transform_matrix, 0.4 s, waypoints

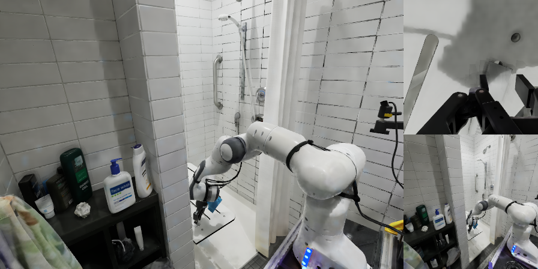R 645 -47 -280, 15 20 -97, -30 94 15, 40. Camera -84 602 639, 67 -66 -34, -71 -70 -4
matrix: -0.941 -0.303 0.148 0.645 -0.271 0.941 0.202 -0.047 -0.201 0.150 -0.968 -0.280; gripper: 0.040

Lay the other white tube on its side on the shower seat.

matrix: -0.796 -0.605 0.029 0.563 -0.587 0.783 0.205 -0.055 -0.146 0.146 -0.978 -0.145
